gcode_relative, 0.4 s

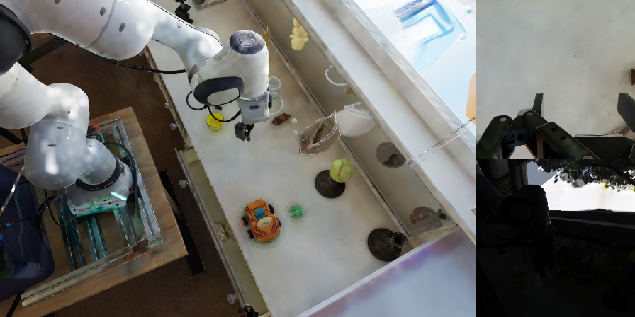R 468 -80 97, 8 -5 -100, 88 47 5, 79. Camera 236 -462 877, 17 37 -91, 91 -42 0

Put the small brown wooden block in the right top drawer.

G91 G1 X48.9 Y20.0 Z-8.2 A-1.4 B0.5 C-9.3 S78.4
